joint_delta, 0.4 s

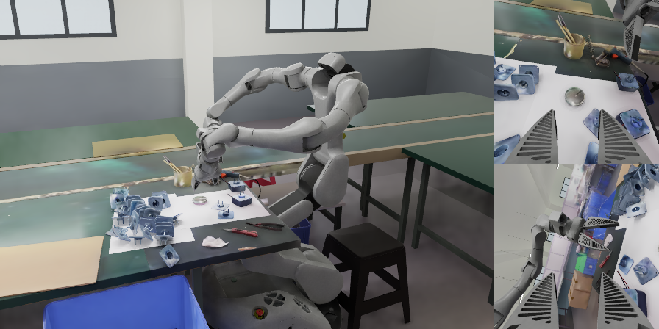R joints -13 -80 -103 -90 108 -39 64, 429 -136 215, 13 99 -11, 26 -14 -95, 80. L joints 19 38 70 -79 -32 33 -65, 550 -16 122, -6 -67 -74, -99 -5 13, 77. Camera 965 1620 827, -32 -88 -34, -94 35 0

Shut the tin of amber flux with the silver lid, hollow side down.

R500500500500500500500501 L516544499519460434488502
